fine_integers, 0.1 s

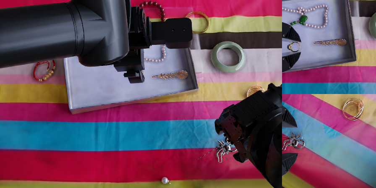R 322 -184 36, 0 0 -100, -87 -50 0, 50. L 478 16 67, 2 -14 -99, -100 0 -2, 20. Camera 145 7 851, 34 0 -94, -1 -100 -1
32231,-18442,3555,27166,-15725,62,5038,47814,1586,6651,21593,-21582,1690,1965

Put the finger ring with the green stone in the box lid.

32243,-18468,3553,27158,-15728,75,5080,48423,1734,3665,21501,-21534,1572,776
